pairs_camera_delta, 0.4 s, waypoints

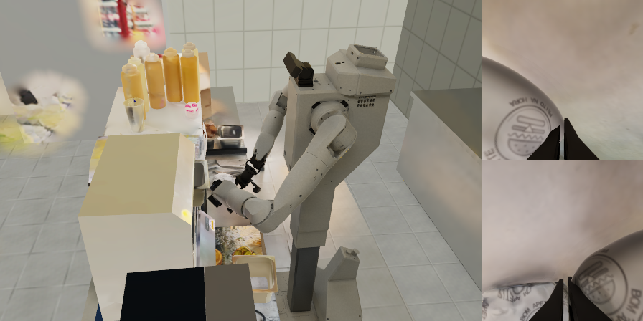R -30 161 2283, -54 74 40, -43 17 -89, 4. L -115 210 2199, -6 38 92, -70 65 -31, 4. Camera 1467, 0 -83 -56

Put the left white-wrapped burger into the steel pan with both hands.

R: position x=-5 y=-7 z=-6 rotation rx=-0.7 ry=-1.1 rz=+1.0 grip=+1 | L: position x=+5 y=-11 z=+1 rotation rx=+1.4 ry=+0.9 rz=-0.4 grip=+1
